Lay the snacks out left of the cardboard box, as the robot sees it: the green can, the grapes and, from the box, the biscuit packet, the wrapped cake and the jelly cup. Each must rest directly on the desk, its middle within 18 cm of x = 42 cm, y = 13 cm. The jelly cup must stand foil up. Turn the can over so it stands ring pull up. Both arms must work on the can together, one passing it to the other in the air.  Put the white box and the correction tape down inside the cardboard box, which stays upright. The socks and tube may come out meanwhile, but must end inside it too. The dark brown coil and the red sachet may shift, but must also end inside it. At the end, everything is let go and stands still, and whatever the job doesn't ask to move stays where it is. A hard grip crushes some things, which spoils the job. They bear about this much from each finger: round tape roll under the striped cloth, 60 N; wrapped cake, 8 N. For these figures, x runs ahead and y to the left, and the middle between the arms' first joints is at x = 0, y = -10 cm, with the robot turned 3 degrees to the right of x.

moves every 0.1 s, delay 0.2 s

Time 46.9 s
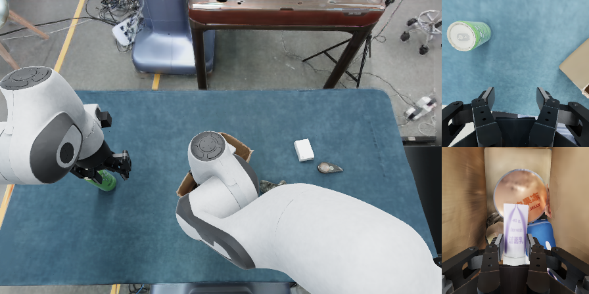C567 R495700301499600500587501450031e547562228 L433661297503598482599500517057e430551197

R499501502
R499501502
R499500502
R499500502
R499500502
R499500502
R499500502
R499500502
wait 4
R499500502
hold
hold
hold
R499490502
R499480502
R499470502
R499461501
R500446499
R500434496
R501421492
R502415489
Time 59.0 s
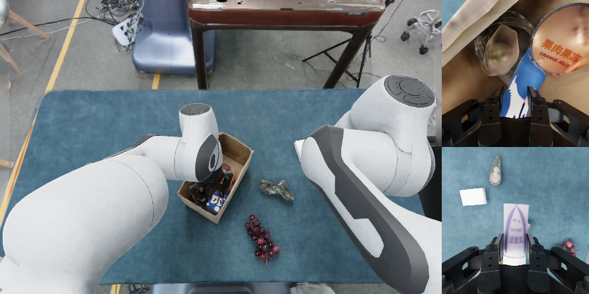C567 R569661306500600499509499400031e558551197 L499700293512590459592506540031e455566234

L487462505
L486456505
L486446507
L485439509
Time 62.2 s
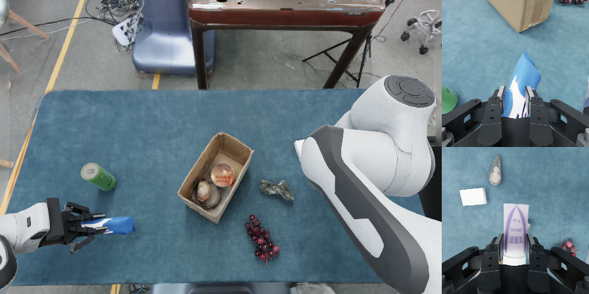C567 R569661306500600499509499400031e558551197 L418690271559578521539496408026e394565170

L514529505505507494490
L516530507504504495490
L517526506504503495490
L517520506504502495490
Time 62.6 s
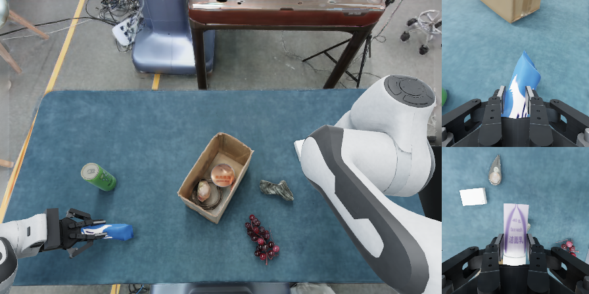C567 R569661306500600499509499400031e558551197 L415701269564574519531498405026e384570177

L518510506505502494490
L518503506505502494490
L517499506505502495490
L517499505505502496490
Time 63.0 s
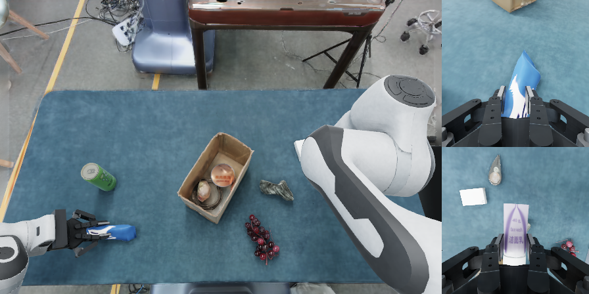C567 R569661306500600499509499400031e558551197 L415708270564574518530497405026e380572183

L517499505505502496530
L517499505505502496530
L517499504504501496531
L516498503503501495522
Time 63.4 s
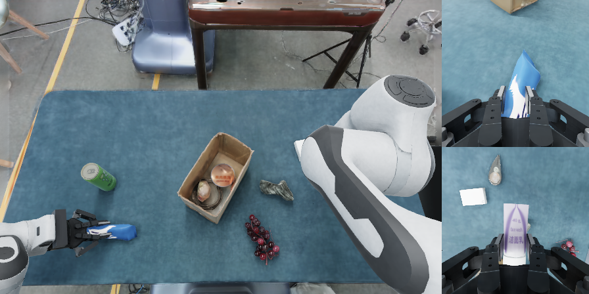C567 R569661306500600499509499400031e558551197 L415708270565574519529499404030e378573183

L514497502502500496510
L509497501
L504498500
L499499498
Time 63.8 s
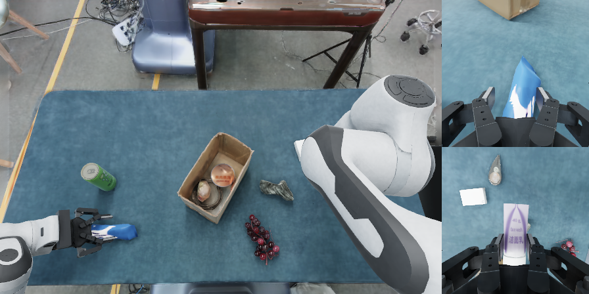C567 R569661306500600499509499400031e558551197 L419708271568571521528501404056e375577181

L497500497
L497500497
L497500498
L498500498
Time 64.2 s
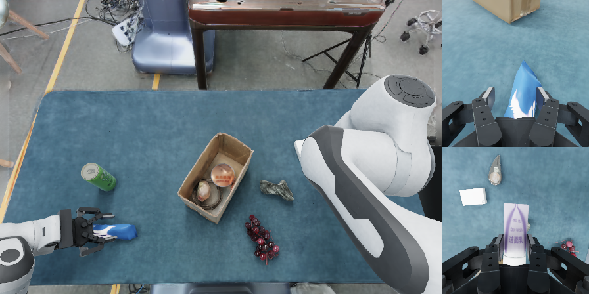C567 R569661306500600499509499400031e558551197 L420708272568570521529501404056e374578180

L499499498
L499499498
L500500498
L499500498
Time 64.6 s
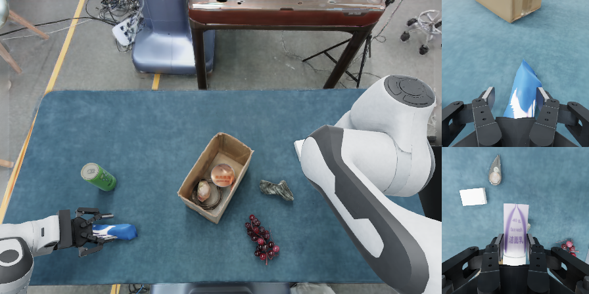C567 R569661306500600499508499400031e558551197 L420708271568570522529501404056e374578180

L499501497
L499501497
L499501497
L498501497
L498501498
hold
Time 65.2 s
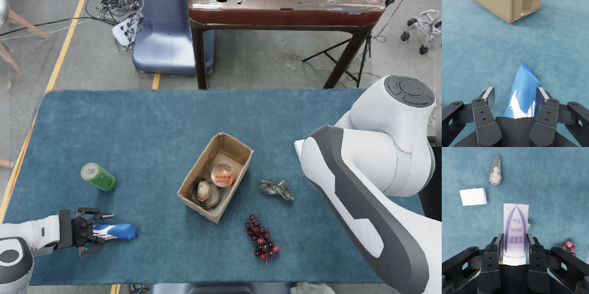C567 R569661306500600499508499400031e558551197 L420708271568570521529501404056e375578180

hold
hold
hold
hold
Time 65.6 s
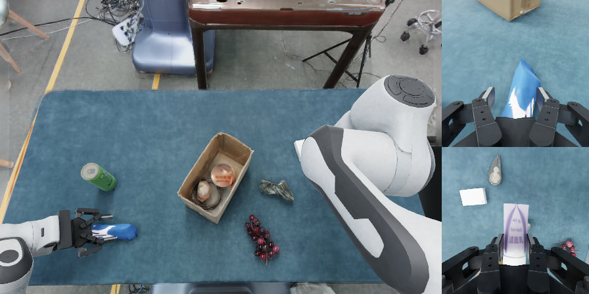C567 R569661306500600499508499400031e558551197 L419708271567571521529501404056e376577180

hold
L490488498
L478476494
L472461494500501501529
L467451494500502502529
L496449505499507506528
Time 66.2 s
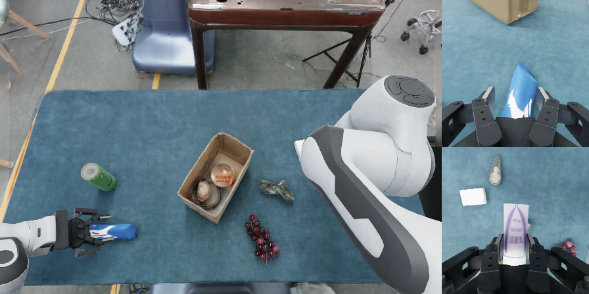C567 R569661306500600499508499400031e558551197 L418704270568570520527500404057e378575177

L526450516499511509515
L553452526499515511500
L568454530498517511500
L571456530499517511500
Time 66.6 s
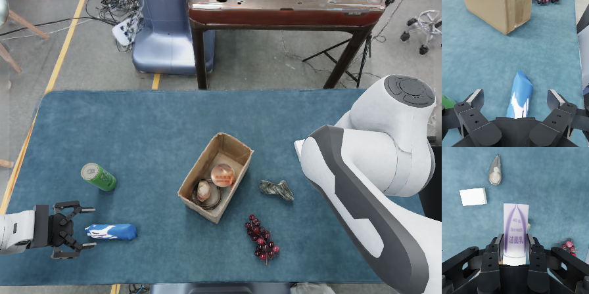C567 R569660306500600499508499400031e558551197 L417689271566574514520501402085e388569170

L569456532499517511500
L570464536501517510500
L572470541502518510500
L575482545504518510500
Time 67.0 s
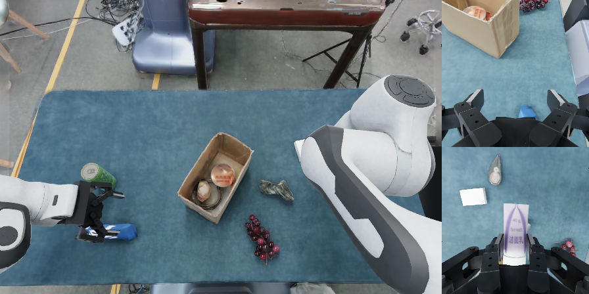C567 R569660306500600499508499400031e558551197 L439676277556583500501500400085e393564176

L578492547504519511500
L579498550505519512500
L579501553506519513500
L578502556507520514500
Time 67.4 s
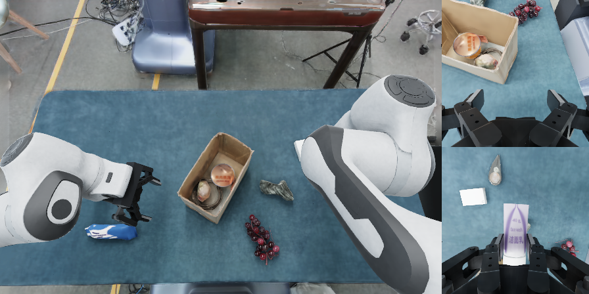C567 R569660306500600499508499400031e558551197 L466671286545588490478500403085e405558194

L577502558508521513500
L573502557509521513500
L570501556509520514500
L559500551508517512500
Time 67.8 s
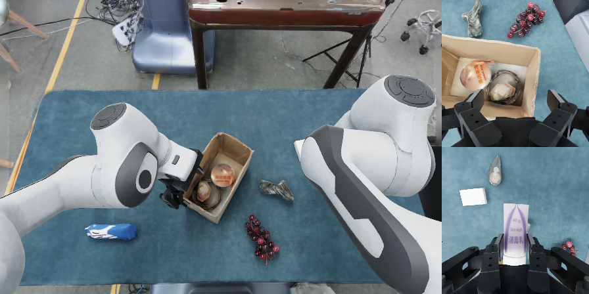C567 R569660306500600499508499400031e558551197 L488673294534593485461499408085e429554209

L551498544507515509500
L532495534505510503500
L517490526503506498500
L506485520502503495500
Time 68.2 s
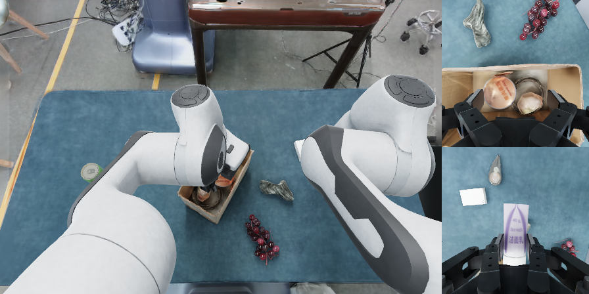C567 R569660306500600499508499400031e558551197 L506677304516598486447497416085e462559212

L503482516501501493500
L505481513502501492500
L508482511502501492500
L508484508501501494500
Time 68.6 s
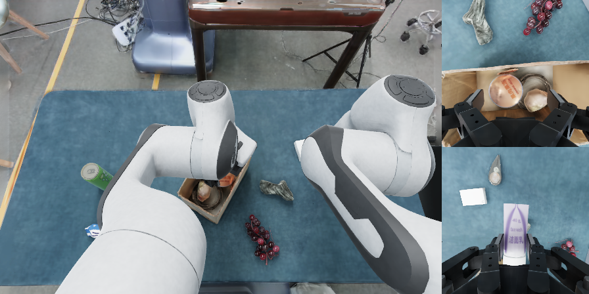C567 R569660306500600499508499400031e558551197 L507678307513598486444496417085e469562214

L506487504501501495500
L503492500500501497500
L501496498
L500499497
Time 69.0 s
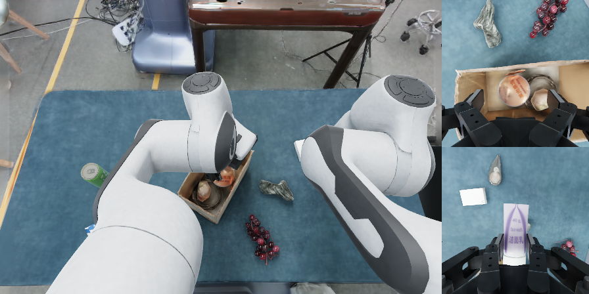C567 R569660306500600499508499400031e558551197 L509674310517598488443500418085e468562214

L499501497
L499502498
L498502498
L498502498
